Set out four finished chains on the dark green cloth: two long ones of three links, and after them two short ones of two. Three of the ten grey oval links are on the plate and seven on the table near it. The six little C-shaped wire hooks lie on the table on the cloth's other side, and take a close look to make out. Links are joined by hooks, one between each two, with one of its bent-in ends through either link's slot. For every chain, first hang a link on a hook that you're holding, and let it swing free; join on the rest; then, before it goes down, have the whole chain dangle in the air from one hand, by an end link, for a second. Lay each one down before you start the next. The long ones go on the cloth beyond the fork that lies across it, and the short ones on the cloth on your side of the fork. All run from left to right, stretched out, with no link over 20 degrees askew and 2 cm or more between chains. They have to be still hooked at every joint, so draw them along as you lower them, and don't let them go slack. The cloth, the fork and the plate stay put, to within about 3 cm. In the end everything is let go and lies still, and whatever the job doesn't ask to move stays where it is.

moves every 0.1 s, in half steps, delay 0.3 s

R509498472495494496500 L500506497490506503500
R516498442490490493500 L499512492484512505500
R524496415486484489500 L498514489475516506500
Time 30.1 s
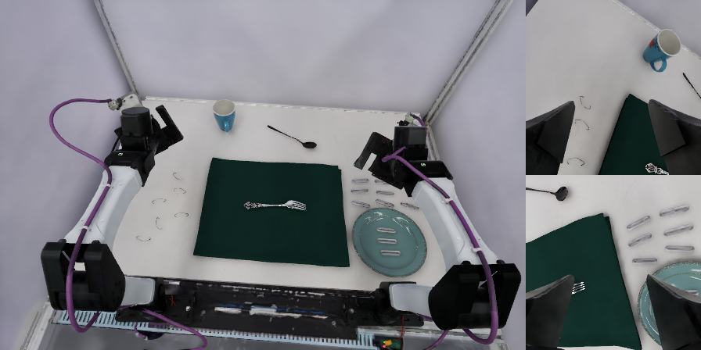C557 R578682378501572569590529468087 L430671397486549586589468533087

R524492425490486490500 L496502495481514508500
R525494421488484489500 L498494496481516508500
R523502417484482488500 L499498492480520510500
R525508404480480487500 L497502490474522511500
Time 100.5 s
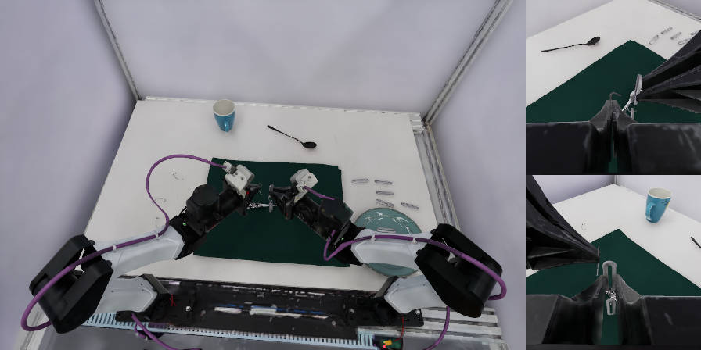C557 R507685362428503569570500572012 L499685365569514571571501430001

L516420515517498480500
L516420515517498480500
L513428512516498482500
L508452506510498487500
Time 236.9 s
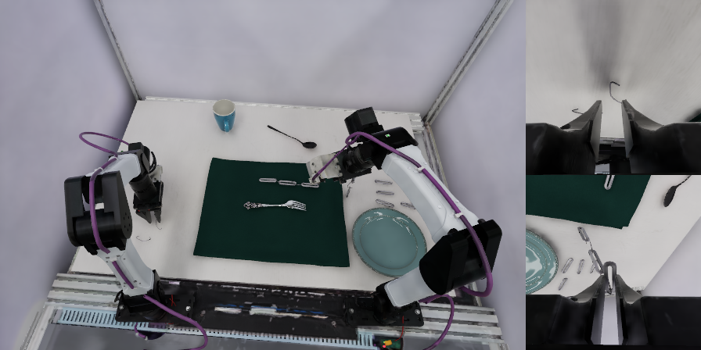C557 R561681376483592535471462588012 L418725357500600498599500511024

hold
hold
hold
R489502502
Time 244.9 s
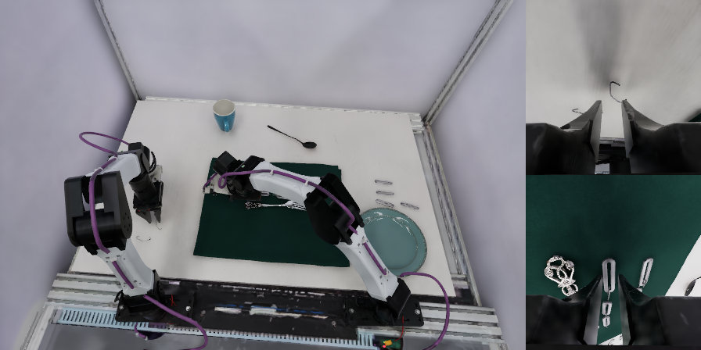C557 R497726382500593538506462592019 L418725357500600498599500511024

R501484496
R501470488
R501434488
R500402493
R502400497500514513500
R510414497498528519500
R524440491493540525500
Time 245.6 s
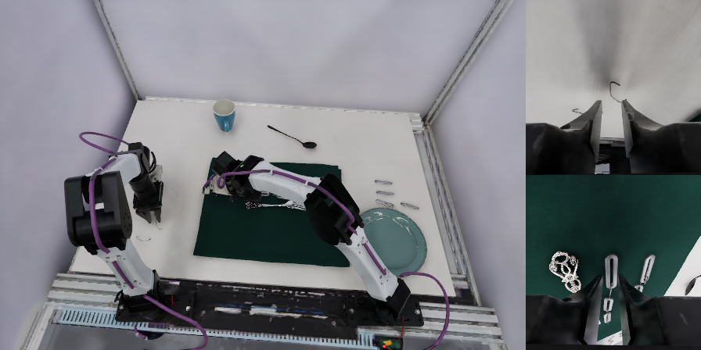C557 R497722381501593537505463593019 L418725357500600498599500511024

R527444491493546530500
R531438496493550535505
R537434498494552538505
R542438494492552537505
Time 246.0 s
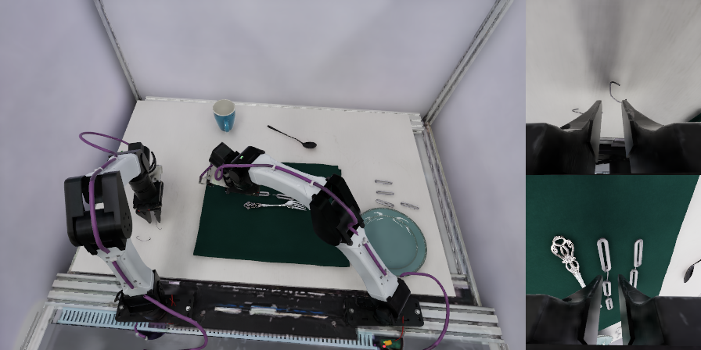C557 R496716381500593537517464592019 L418725357500600498599500511024

R543446490492552537500
R543452490492550537500
R543454490491550538500
R541450496494550541500
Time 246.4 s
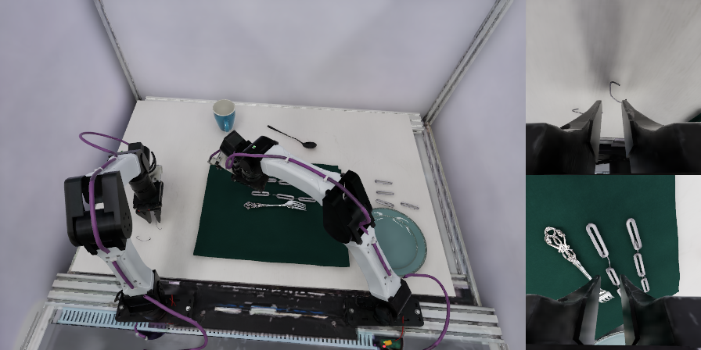C557 R502709381496593535547470583025 L418725357500600498599500511024

R539448502497552543500
R537448501499550542505
R534450501499548542505
R519458502502536534500
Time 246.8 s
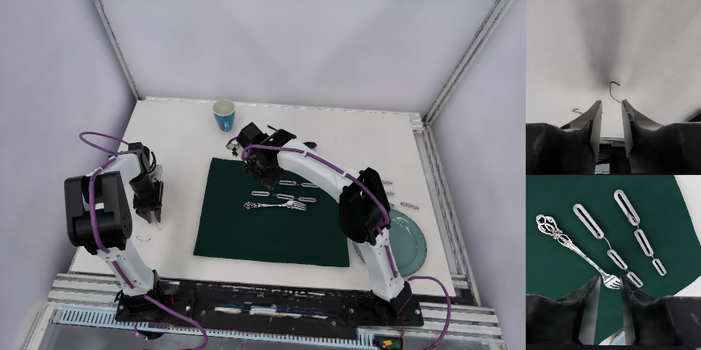C557 R511705379493594532569481570025 L418725357500600498599500511024

R532452501501530531500
R546444499501526528500
R538452499500518523500
R526458502504512518500
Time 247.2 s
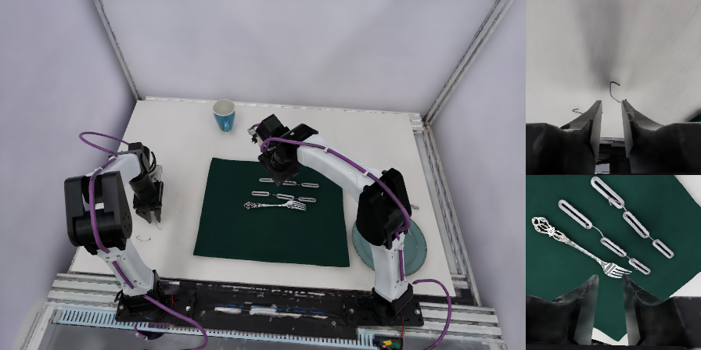C557 R516701379489594533583490556029 L418725357500600498599500511024

R507474498503504512500
R498488493500500510500
R498490493501500508500
R498490493501500508500
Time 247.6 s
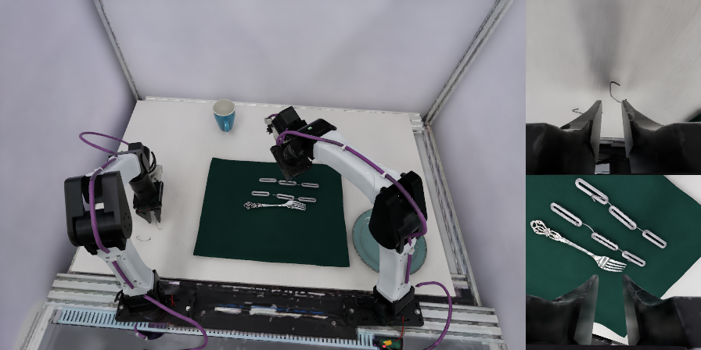C557 R522696380486593535588496546029 L418725357500600498599500511024

R496488495502498507500
R496484499504498508500
R495486504505500506500
R496494505
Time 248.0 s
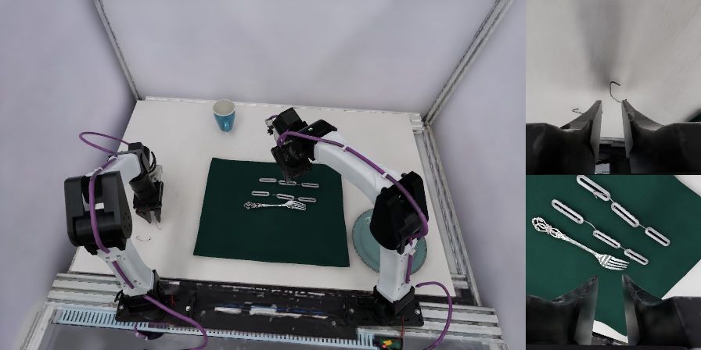C557 R522697379485593533589497546029 L418725357500600498599500511024

R499502504
R500506503
R502508501
R503508500
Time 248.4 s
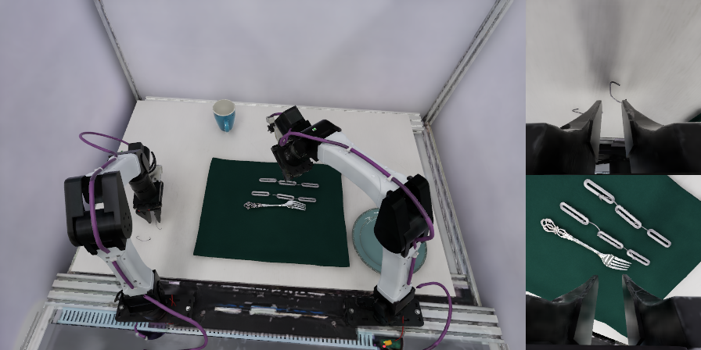C557 R521694379481592536588500547029 L418725357500600498599500511024

R503508500
R503506500
R502504501
R502504501
R502504501
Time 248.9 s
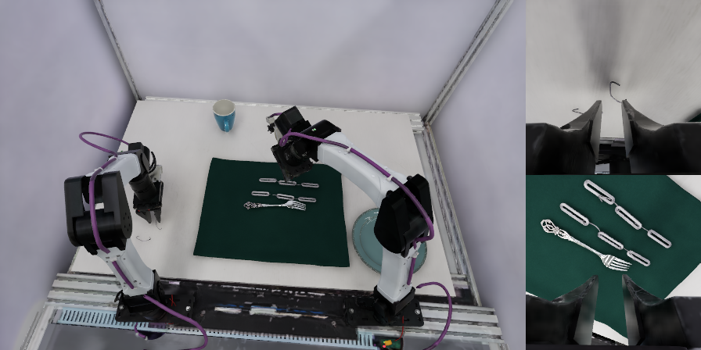C557 R521694379481592536588500547029 L418725357500600498599500511024

R502504501
hold
R502504501
R502504501
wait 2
R530512503496488495500 L500506500
R559522505493478490500 L499510502500498500500
R572526504491472488500 L499512502
R580524503491466488500 L500514500
R577518498493458490500 L500516500
R576514492493456490500 L498516499
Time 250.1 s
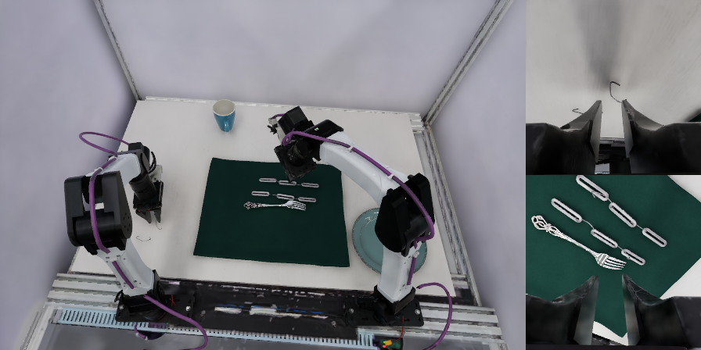C557 R528697380484593533587498549029 L418725357500600498599500511024

R580510493494454491500 L498514499
R585504494495454494500 L500512497
R586500492495454494500 L501512496
R587498491495454494500 L501514496
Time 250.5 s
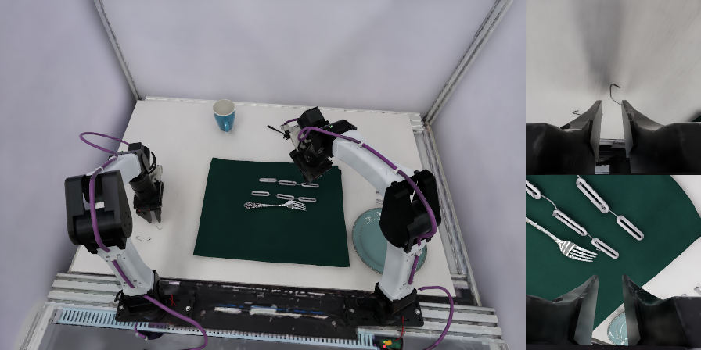C557 R541703382486596526579495561029 L418726357500600498599500511024

R586496490493454492500 L501518496
R585500487492452491500 L502518494
R556494485494462495500 L500516493
R558500483492462494500 L502514491
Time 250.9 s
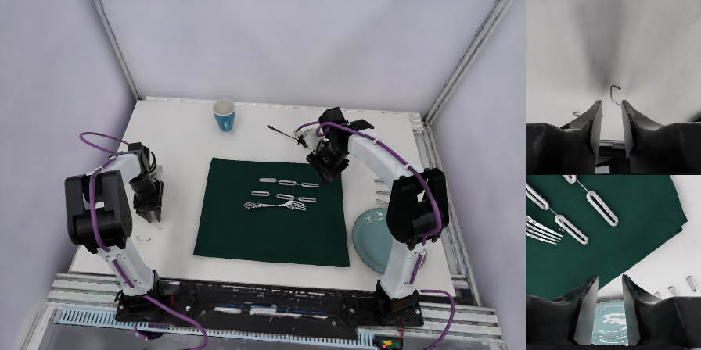C557 R553706384487597521570494571029 L417726358500600498599500511024

R562506481489460494500 L501514488
R573512483488458493500 L502514487
R588518484486456492500 L502514487
R588526484483454490500 L502514487
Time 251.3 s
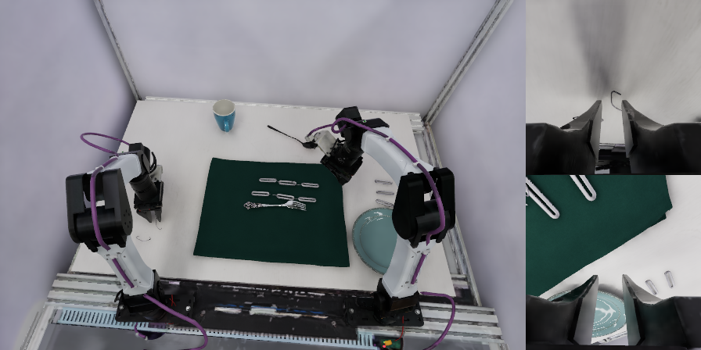C557 R565707385488598517557492582029 L417728359500600499599500511024

R576530480482454491500 L502512487
R574536481480452490500 L502512487
R576536482481450488500 L502510487
R566530482483454490500 L502510487
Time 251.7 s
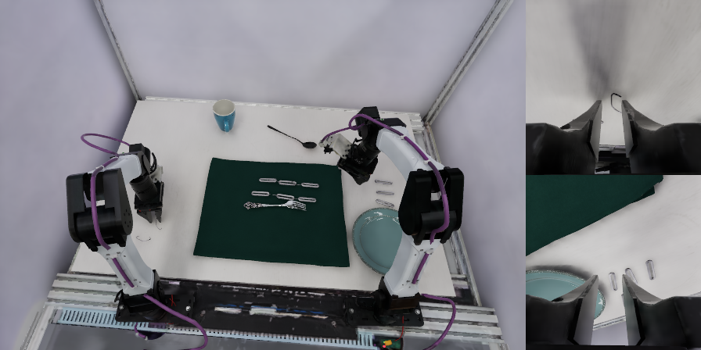C557 R578709386491599514545492589029 L417728358500600499599500512024

R565532484482452487500 L501508488
R559532482482454487500 L502504494
R549530482483458490500
R539534482483466492500
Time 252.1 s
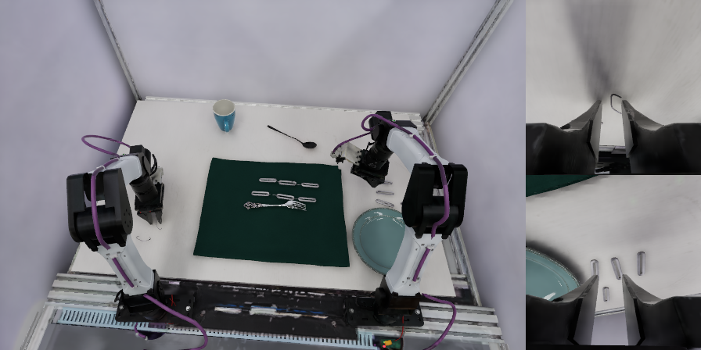C557 R590713386494600508529494596029 L418729357500600498599500512024

R529534482486474495500
R520536483488480499500
R515532486491484498500
R513526490493488500500
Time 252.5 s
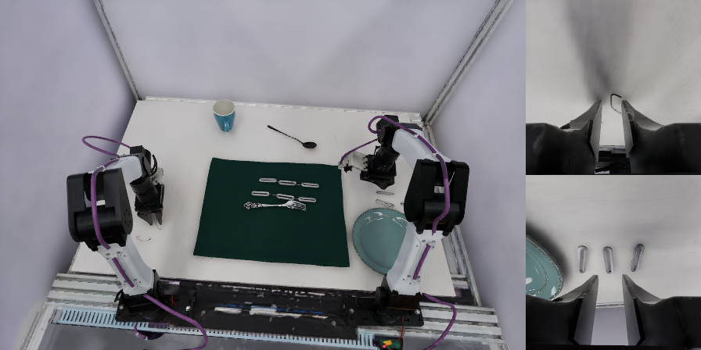C557 R598718386499600503513497599029 L418729357500600498599500512024

R510524490494490501500
R508522489494492501500
R510522487492492501500
R508522489492492501500
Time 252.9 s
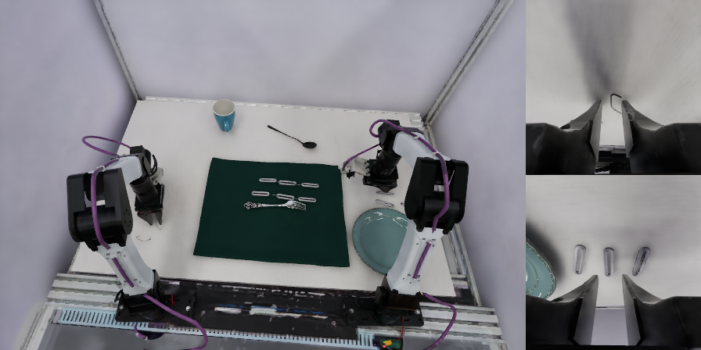C557 R601721386500600501508499600029 L418729357500600498599500512024

R506518489492492501500
R501512488494494501500
R500506487494494501500
R498504486493494502500
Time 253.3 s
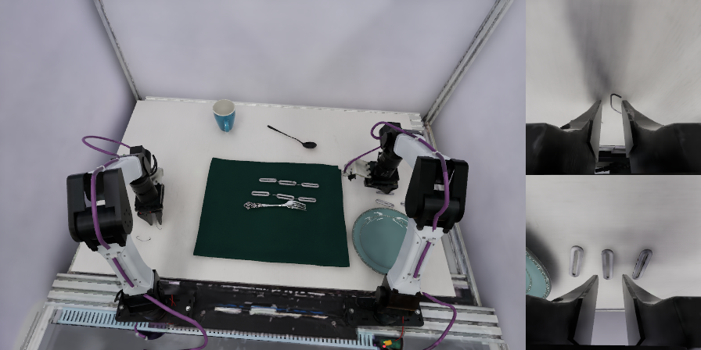C557 R602724386500600500506500600029 L418729357500600498599500512024

R498504486493494502500
R498504486493496502500
R498502486493496502500
R498502486493498502500
